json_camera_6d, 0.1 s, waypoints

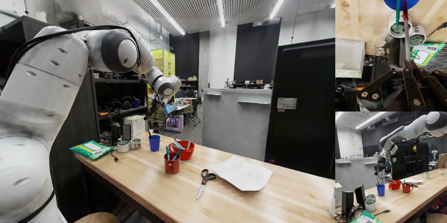R -148 47 912, -61 71 35, -33 18 -93, 7. Camera 447, -1 -98 -19
{"arm": {"position": [-0.148, 0.047, 0.912], "rotation": [0.719, 0.684, -0.123, -0.328, 0.178, -0.928], "gripper": 0.007}}

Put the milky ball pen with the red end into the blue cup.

{"arm": {"position": [-0.128, 0.108, 0.908], "rotation": [0.735, 0.665, -0.129, -0.325, 0.180, -0.928], "gripper": 0.000}}
